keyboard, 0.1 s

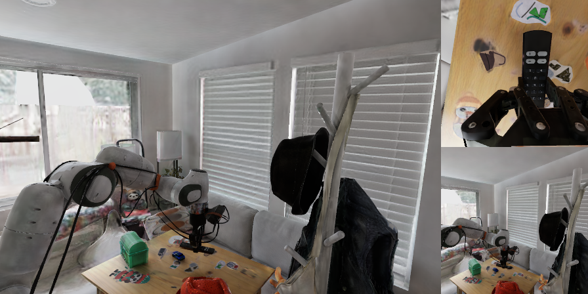R -85 588 1058, 0 100 2, -26 2 -97, 37. Camera 650, 0 14 99, 100 -3 0

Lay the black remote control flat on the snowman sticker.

> a7 r1 w12 e1 x37
